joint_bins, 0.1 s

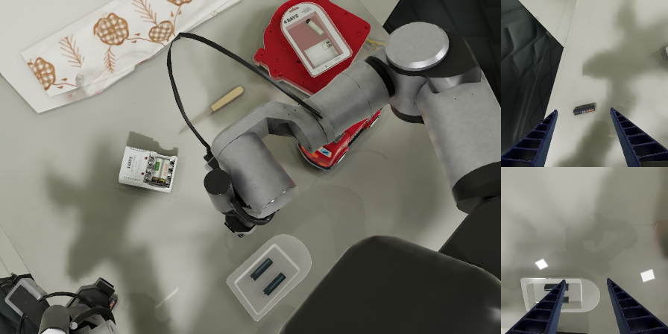R joints -65 -51 66 -115 -72 87 -10, 284 -130 78, 0 0 -100, -6 -100 0, 56. L joints -24 16 -3 -122 14 109 65, 409 193 119, 45 -4 -89, 7 -99 8, 73. Camera 168 32 1081, 18 -21 -96, -75 -66 0

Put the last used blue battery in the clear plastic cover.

126 119 123 140 120 128 109 136 120 127 119 151 133 127 115 156
